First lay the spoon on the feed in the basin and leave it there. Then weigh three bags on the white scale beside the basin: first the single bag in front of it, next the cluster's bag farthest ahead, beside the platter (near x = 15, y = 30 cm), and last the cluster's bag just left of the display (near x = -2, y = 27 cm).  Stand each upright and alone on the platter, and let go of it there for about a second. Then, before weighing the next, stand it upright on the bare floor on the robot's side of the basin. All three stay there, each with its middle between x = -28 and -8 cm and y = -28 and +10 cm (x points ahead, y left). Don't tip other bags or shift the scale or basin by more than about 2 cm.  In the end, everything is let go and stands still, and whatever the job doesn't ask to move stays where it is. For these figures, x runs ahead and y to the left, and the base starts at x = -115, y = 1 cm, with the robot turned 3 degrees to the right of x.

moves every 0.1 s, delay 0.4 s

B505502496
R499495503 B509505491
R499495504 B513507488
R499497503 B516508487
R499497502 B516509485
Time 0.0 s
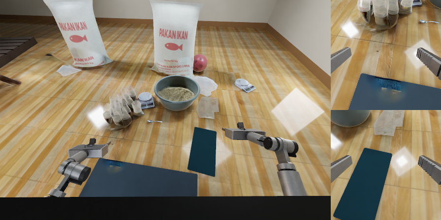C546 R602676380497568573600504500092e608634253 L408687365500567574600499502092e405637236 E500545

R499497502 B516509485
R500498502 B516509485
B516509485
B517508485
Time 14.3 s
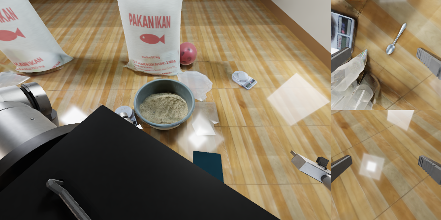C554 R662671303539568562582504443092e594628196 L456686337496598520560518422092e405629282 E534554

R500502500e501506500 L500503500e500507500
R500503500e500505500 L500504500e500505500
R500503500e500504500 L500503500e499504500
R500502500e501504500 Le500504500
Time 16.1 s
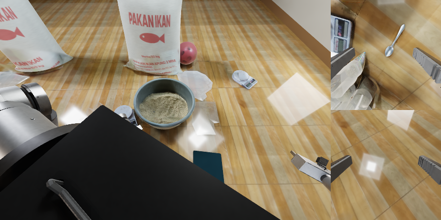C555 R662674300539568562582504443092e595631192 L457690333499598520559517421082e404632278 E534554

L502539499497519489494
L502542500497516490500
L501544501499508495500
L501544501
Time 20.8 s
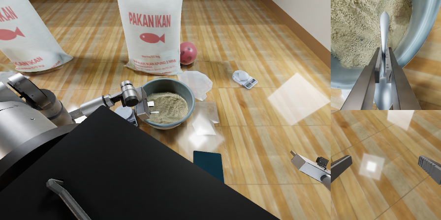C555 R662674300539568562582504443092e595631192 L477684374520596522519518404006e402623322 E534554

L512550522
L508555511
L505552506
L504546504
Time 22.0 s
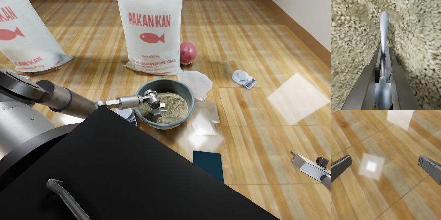C555 R662674300539568562582504443092e595631192 L489724402516595527520524405006e433619333 E534554

L501500500500500500525
L500500500500500500525
L500500500500500500517
hold
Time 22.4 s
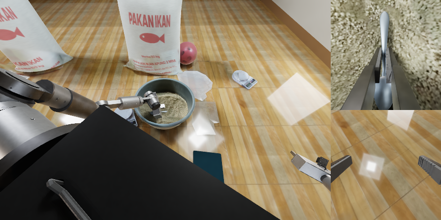C555 R662674300539568562582504443092e595631192 L489727401516595527520524405006e434619333 E534554

hold
hold
hold
hold
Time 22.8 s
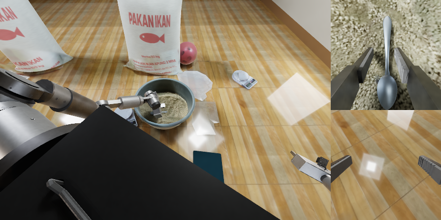C555 R662674300539568562582504443092e595631192 L489726402516595528519525405030e434619333 E534554

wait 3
L499490499
L499479498
L497465495
L495453495
L493450494
L494448494
L487451489499500500540
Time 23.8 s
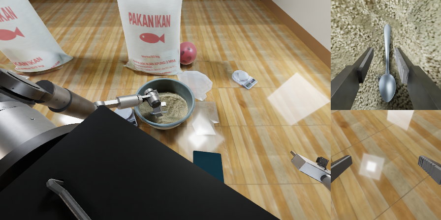C555 R662674300539568562582504443092e595631192 L491718401517594528519525405030e430620333 E534554

L480454484499499500540
L465473474497498500539
L453489466495497499526
L448498462495497499513
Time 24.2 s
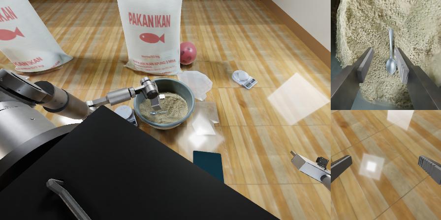C555 R662674300539568562582504443092e595631192 L489696398517594528519524405035e419620333 E534554

L448502462495497499500
L447503462494497500500
L448502462494497500500
L448502462495497499500
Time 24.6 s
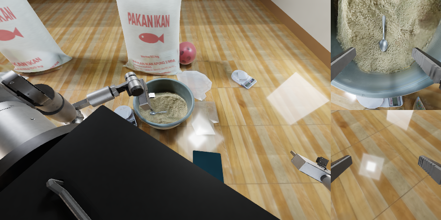C555 R662674300539568562582504443092e595631192 L476685388518595524522520405079e404620330 E534554

L448502461495497499500
L448503461495497500500
L448503461494497500500
L451509462494497499500
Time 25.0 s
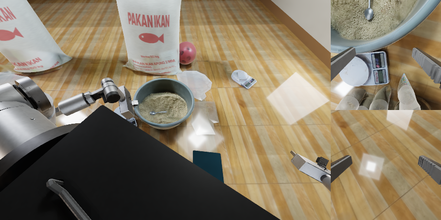C555 R662674300539568562582504443092e595631192 L450685370518597517528511405080e381616314 E534554

L454515464494497499500
L469530475496498500500
L485543488
L494545496
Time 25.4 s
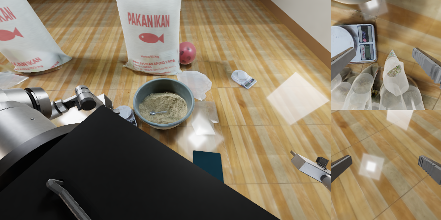C555 R662674300539568562582504443092e595631192 L428685354519598510532504405080e365608297 E534554

L499545499
L501532500
L501520501
L500510501
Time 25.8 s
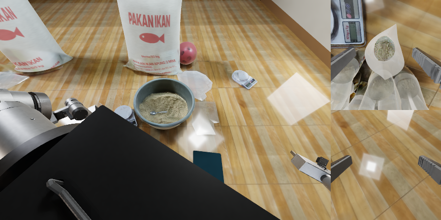C555 R662674300539568562582504444092e595631192 L417700345519598506534499406080e362605285 E534554

hold
hold
hold
L500509501500502500500
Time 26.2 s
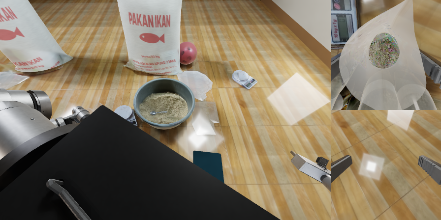C555 R662674300539568562582504443092e595631192 L416712345519598506534499406080e366610285 E534554

L500518503500504500500
L500519503
L501518502
L501518501
L501518500
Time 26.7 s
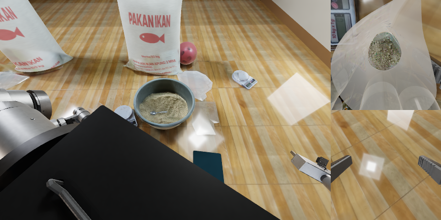C555 R662674300539568562582504443092e595631192 L416715346519598506532500405080e366611286 E534554

L500516500
L500514501
L501508501
L501502500
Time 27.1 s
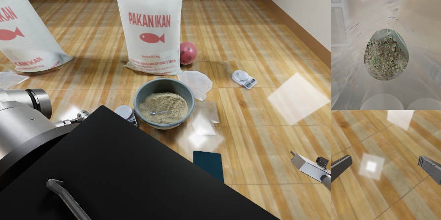C555 R662674300539568562582504443092e595631192 L417723346519598506531499405080e369613288 E534554

hold
hold
hold
L500500500500500500460
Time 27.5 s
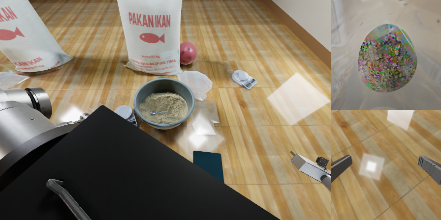C555 R662674300539568562582504443092e595631192 L417727346519598506531499405080e371615288 E534554

L500500500500500500460
L500501500500500500460
L500500500500500500460
L500500500500500500460
L499501500500500500460
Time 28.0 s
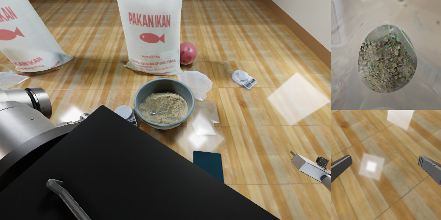C555 R662674300539568562582504443092e595631192 L417728346519598506531499405063e371615288 E534554

L500489500
L500477500
L499467500
L499459500
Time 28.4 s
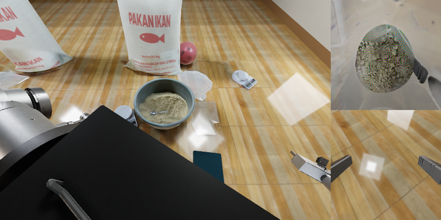C555 R662674300539568562582504443092e595631192 L417728346519598506531499405057e371615288 E534554

L499456500
L499456501
L498472522500491500490
L498486542500482500490
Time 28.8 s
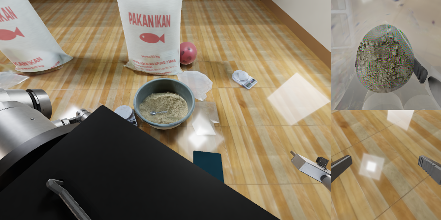C555 R662674300539568562582504443092e595631192 L418716347520598506531500405057e367611287 E534554

L500493556500477500490
L501498563501475500490
L501498565501475500490
L501499565500475499490
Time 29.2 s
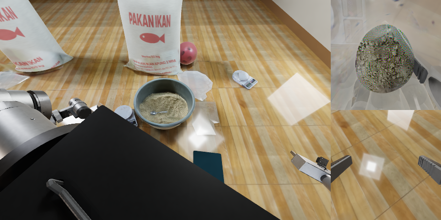C555 R662674300539568562582504443092e595631192 L417702349519598506537498407057e363607288 E534554

L501499565501475499490
L501499564501474500490
L502515545500483500490
L502531527500491500490
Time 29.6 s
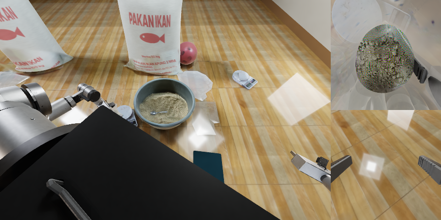C555 R662674300539568562582504443092e595631192 L416700379514598514572499430057e374614305 E534554

L501528511500496500490
L502520503
L501511501
L500503500
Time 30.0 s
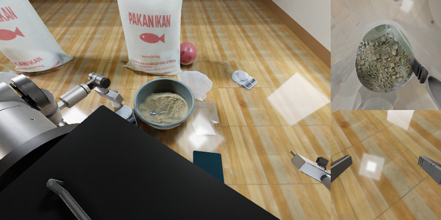C555 R662674300539568562582504443092e595631192 L416705402509598518590500456057e387617321 E534554

hold
hold
hold
L500506500
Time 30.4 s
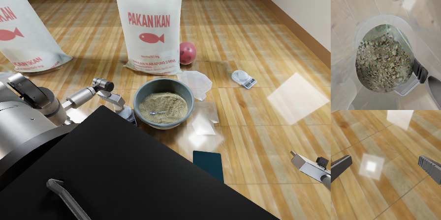C555 R662674300539568562582504443092e595631192 L415713403509598518591500458057e392618323 E534554

L500513500
L500512500
L500508500
L500504500500500500524
L500501500500500500524
L500501500500499500519
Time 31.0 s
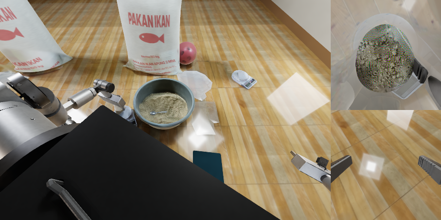C555 R662674300539568562582504443092e595631192 L416716403509598518591500458057e393618323 E534554

L500501500500499500506
hold
hold
hold
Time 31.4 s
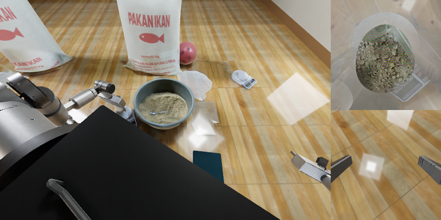C555 R662674300539568562582504443092e595631192 L416717403509598518591500458077e394619323 E534554

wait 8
L500500500500500500460
L500500500500500500460
L500500500500500500460
L500500500500501500460
L500500500500500500460
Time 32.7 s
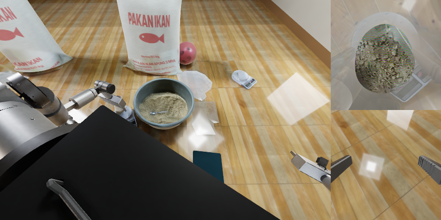C555 R662674300539568562582504443092e595631192 L416717403509598518591500458075e394619323 E534554

L500500500500500500460
L501489500
L500477500
L505480480500498500490
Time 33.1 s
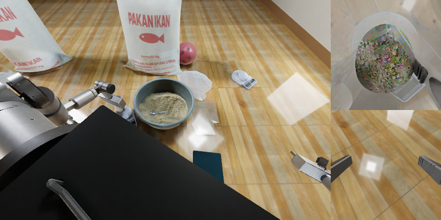C555 R662674300539568562582504443092e595631192 L416717403509598518591500458057e394619323 E534554

L511486460
L515495446500497500490
L517501440500496500490
L522502440499496501490
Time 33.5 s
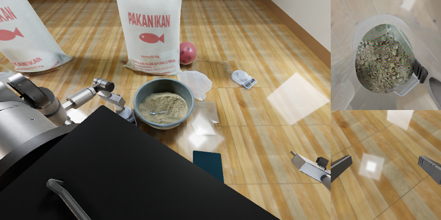C555 R662674300539568562582504443092e595631192 L417711402509598519591500458057e392619320 E534554

L526502441499496501490
L532502445500496500490
L535502448500496500490
L541501452500496500490
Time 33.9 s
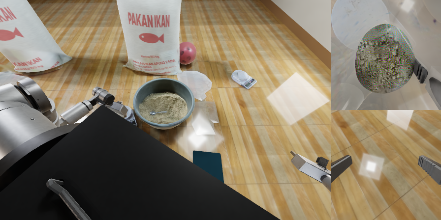C555 R662674300539568562582504443092e595631192 L424708380508598520593499464057e389624301 E534554

L545501456500496500490
L548503460499496500490
L551503465500496500490
L556504471500496499490
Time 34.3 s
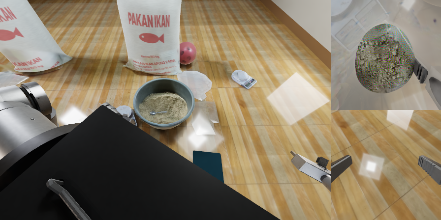C555 R662674300539568562582504443092e595631192 L439709357506598520595500470058e397629282 E534554

L558505474500496499490
L560505482500496500490
L561506488500496500490
L563505499500496500490
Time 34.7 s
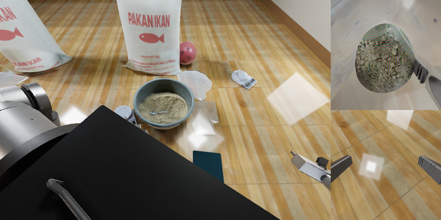C555 R662674300539568562582504443092e595631192 L457710342504598520597501475058e411632270 E534554

L563504507500496500490
L562503515501496499490
L561503521501496499490
L551508520500497500490
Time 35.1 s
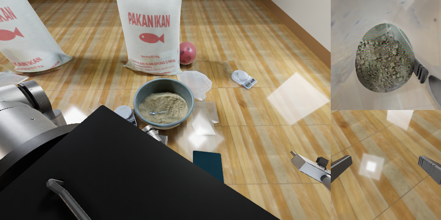C555 R662674300539568562582504443092e595631192 L486713333503598519599501483058e434632269 E534554

L543513518500498500490
L523516511
L506517504
L500510501
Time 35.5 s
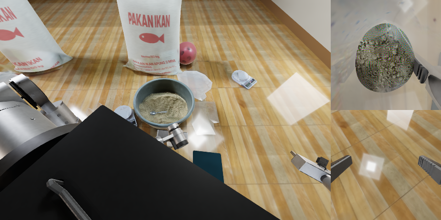C555 R662674300539568562582504443092e595631192 L512716339502598520599500489058e454628280 E534554

L500502501
hold
hold
hold
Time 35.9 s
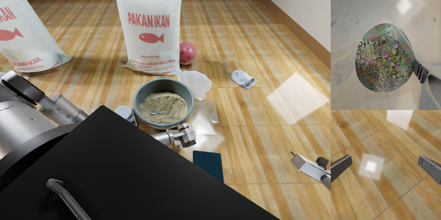C555 R662674300539568562582504443092e595631192 L520723342502598519600500491058e463624290 E534554

hold
L500507500
L500513500
L500511500
L500509500
L500505501500500500522
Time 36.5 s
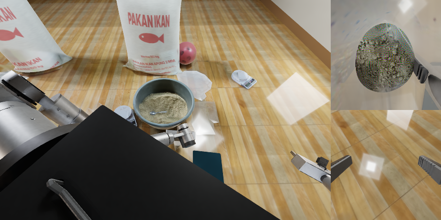C555 R662674300539568562582504443092e595631192 L520724341502598519600500491058e463624290 E534554

L500500501501500499522
L499500500500500500517
hold
hold
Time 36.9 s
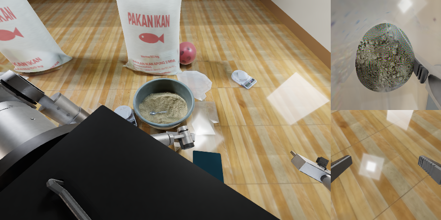C555 R662674300539568562582504443092e595631192 L520728341502598519600500491058e463624292 E534554

hold
hold
hold
hold
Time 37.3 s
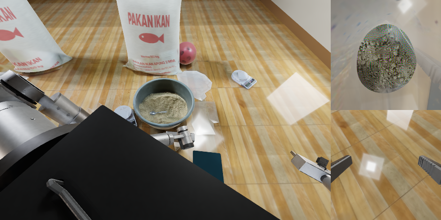C555 R662674300539568562582504443092e595631192 L520728342502598520600500491078e463624292 E534554

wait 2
L501489500
L501478500
L499464499
L499452499
L499448499
L499446499
L483453506500501499514e490506498
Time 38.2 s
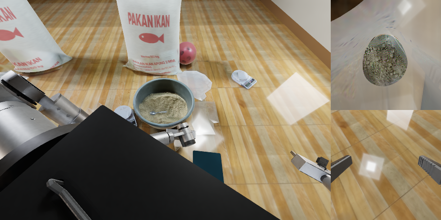C555 R662674300539568562582504443092e595631192 L521720343502598520600500491078e463624290 E534554

L467461513500503499514e479511504
L452481518500505501505
L445496522500506501500
L441501523500506500500
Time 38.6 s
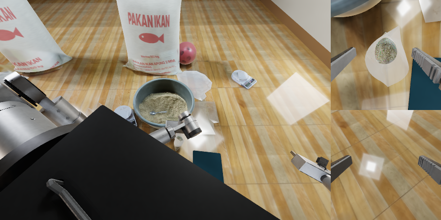C555 R662674300539568562582504443092e595631192 L519697344503598520600499490083e462625284 E534554

L441501524500506500500
L441501523500506500500
L441501524500506500500
L441501524500506501500
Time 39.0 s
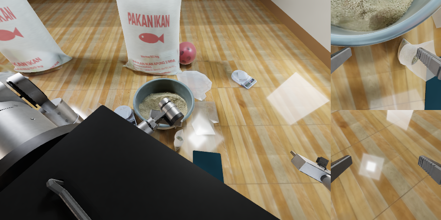C555 R662674300539568562582504443092e595631192 L499689352505598520598499482092e449630287 E534554

L441501523500506500500
L441501524500506500500
L442500524500506500500
L442500524500506500500
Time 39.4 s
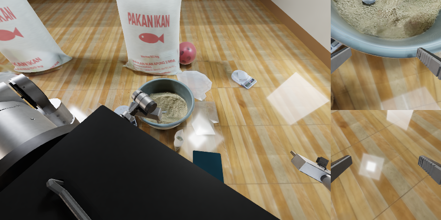C555 R662674300539568562582504443092e595631192 L476690361507598520596499474092e433634291 E534554

L441500524501506500500
L441500524501506500500
L441500523500506501500
L441499524500506501500
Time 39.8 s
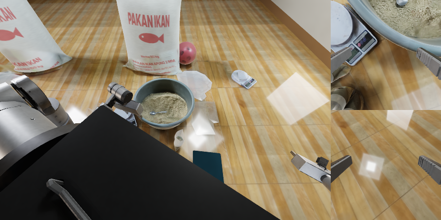C555 R662674300539568562582504443092e595631192 L450690371508598518593499464092e414633296 E534554

L442499524500506500500
L442500524500506500500
L442500524500506500500
L447507522500506500500
